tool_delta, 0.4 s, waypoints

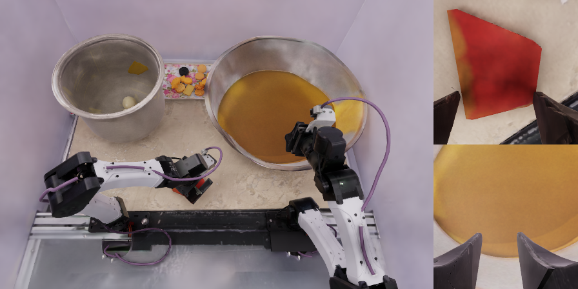R 273 720 394, -10 46 88, 99 16 3, 39. L -68 940 291, 25 93 25, 71 0 -70, 84. Camera 965, 4 89 45, 100 -4 0

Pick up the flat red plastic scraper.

R473435490541503440501 L526478433482513541459
